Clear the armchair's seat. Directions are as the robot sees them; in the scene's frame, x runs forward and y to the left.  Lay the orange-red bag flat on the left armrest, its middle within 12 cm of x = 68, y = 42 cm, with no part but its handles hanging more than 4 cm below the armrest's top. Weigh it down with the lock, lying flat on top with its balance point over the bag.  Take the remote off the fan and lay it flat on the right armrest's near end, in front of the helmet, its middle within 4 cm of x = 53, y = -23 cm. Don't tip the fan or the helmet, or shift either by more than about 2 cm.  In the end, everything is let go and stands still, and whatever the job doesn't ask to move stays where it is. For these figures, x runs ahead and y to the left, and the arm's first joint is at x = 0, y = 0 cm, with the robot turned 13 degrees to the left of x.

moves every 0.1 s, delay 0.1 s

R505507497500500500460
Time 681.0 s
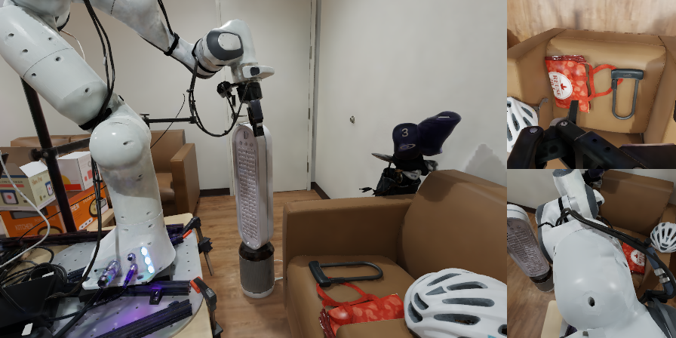C518 R504537444517597483489519597088e397447388

R510515493500500501460
R520530486500499501460
R530542480500498501461
R540555473499497502470
R545564469499497502480
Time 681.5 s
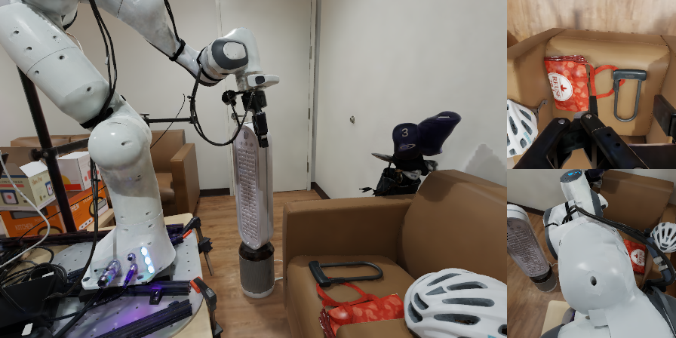C518 R508545440517597483489519598052e402445390

R548570468499497503489
R549572468499496504500
R550573470500496504500
R550573471500496504500
R552572472500496503500
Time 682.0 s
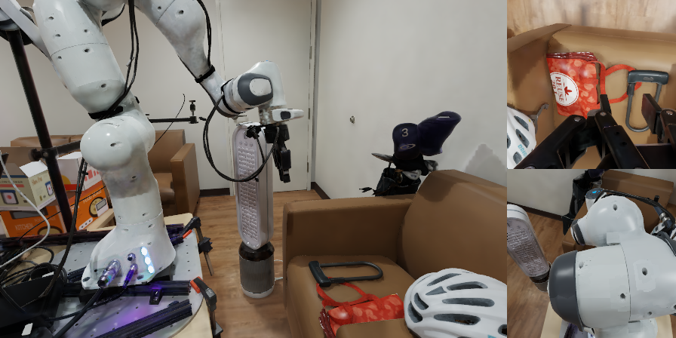C518 R524571427515597482486520597036e425443396

R554572473500497503500
R555572474500498503500
R556574474500498503500
R556575474500498503500
R556576473500498503500
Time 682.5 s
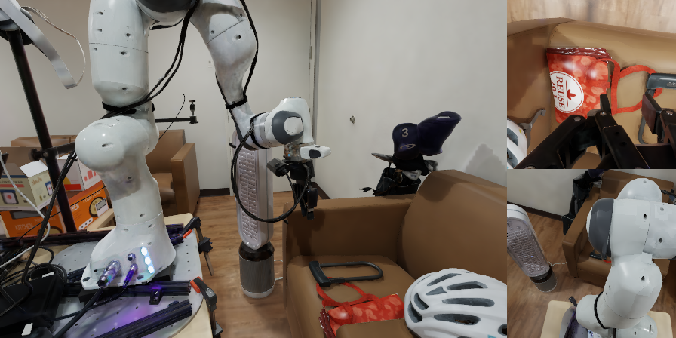C518 R540596415511598482480520596036e458450396

R554578474500498503500
R553580474500497502500
R548582475500496502500
R545585475500496501500
R539586477500496501500
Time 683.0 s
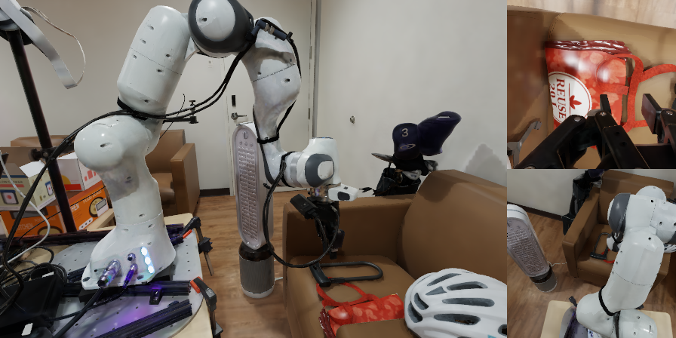C518 R555624404506598482478519596036e484469394

R535586478499496500500
R529580482499496500500
R525573485499496499500
R521560489499496499500
R519549491499496499500
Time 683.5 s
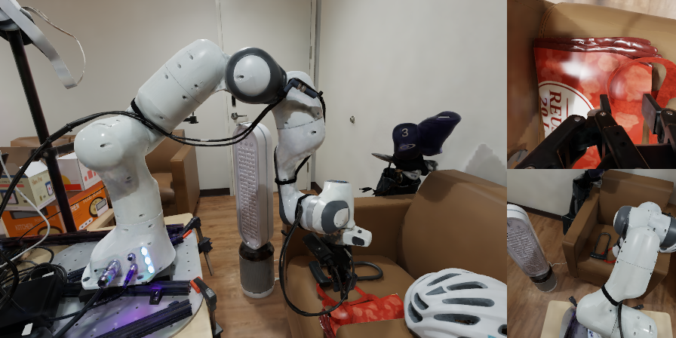C518 R561653397503598482477518596036e499493393

R517533494499496498500
R516522495499497498500
R513511496499497498500
R512504497499497498500
R510500498499497498500
